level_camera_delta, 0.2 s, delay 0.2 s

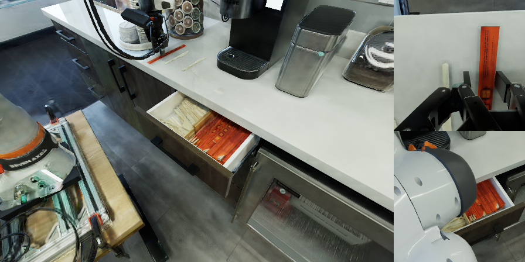R -174 415 814, 1 100 0, -72 1 69, 36. Camera 451, -2 76 65, 100 2 0

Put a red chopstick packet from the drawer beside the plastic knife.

R529487426500499502499
